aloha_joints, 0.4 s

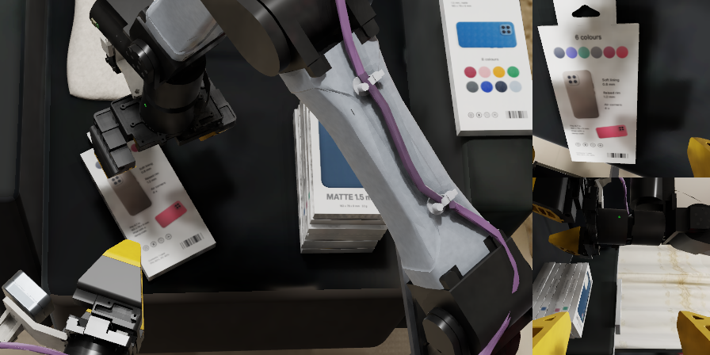R joints 131 181 117 63 63 -90, -277 334 222, 37 93 -1, -1 2 100, 67. L joints 126 152 79 -15 -5 13, -236 512 94, -8 -4 -100, 92 39 -9, 92. Camera -276 10 1229, 13 37 -92, 99 -9 10
[2.195, 2.661, 1.373, -0.266, -0.087, 0.223, 0.99, 2.286, 3.167, 2.043, 1.101, 1.100, -1.567, 0.72]

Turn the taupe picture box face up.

[2.211, 2.681, 1.376, -0.258, -0.080, 0.207, 1.00, 2.286, 3.167, 2.043, 1.101, 1.100, -1.567, 0.72]
